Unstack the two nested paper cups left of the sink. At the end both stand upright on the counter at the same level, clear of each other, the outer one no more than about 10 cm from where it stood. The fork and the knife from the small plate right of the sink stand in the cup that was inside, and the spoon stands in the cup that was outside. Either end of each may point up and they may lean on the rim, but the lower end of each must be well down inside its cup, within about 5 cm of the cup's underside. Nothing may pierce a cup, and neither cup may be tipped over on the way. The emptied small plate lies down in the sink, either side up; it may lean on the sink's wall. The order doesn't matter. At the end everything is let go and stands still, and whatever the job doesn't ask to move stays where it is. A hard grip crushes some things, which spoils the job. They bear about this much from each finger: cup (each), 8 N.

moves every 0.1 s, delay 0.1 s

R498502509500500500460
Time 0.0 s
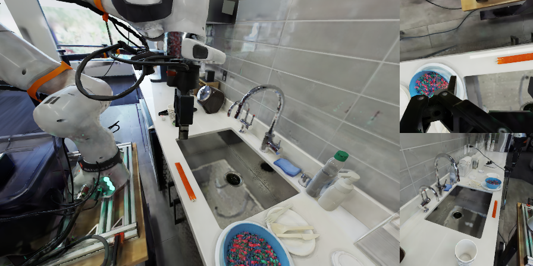C534 R487563333496597476477523595088e370484350

R497503517501499500460
R494506532502499500460
R492507543502499500460
R491506537502500499466
R489506539502500499476
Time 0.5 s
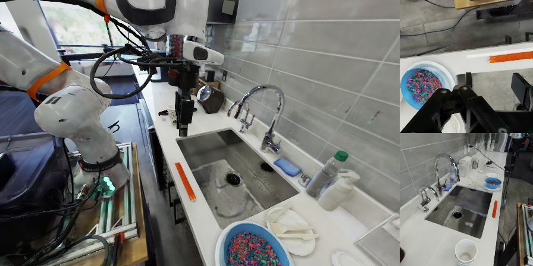C534 R487565342496597476475522594044e370484349

R487506541503501499486
R486507546503500499500
R488505535
R488506536
R487507538503501499500
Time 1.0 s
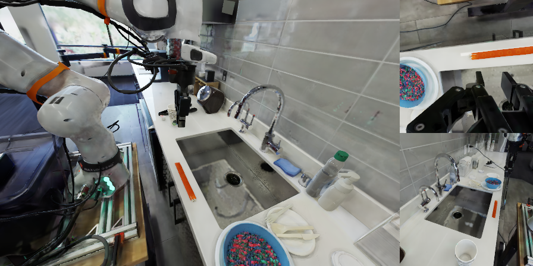C534 R484567356497598478473520594029e369485347

R486508545503500499500
R489506536
R489507537503500499500
R490508539503500499500
R490509545504500499500
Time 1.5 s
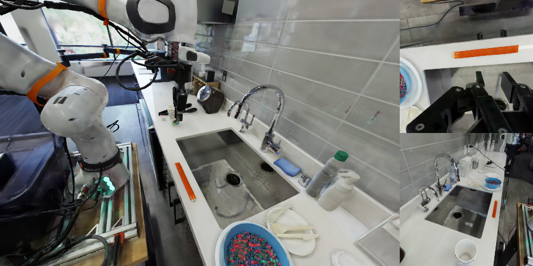C534 R481570370497598481472518594029e369485346

R493508536503501499500
R494510538503501499500
R494511541503500499500
R493513547503500499500
R495511538
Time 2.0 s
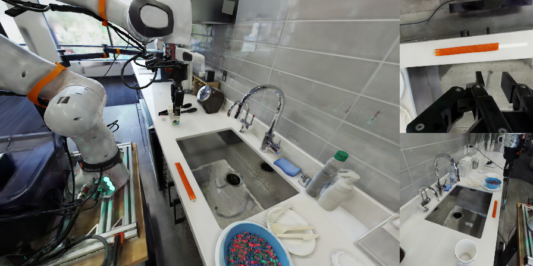C534 R477572384498599483471515594029e371484345

R495512539502500500500
R495512541503500500500
R494512548504500500500
R495509539
R495509541
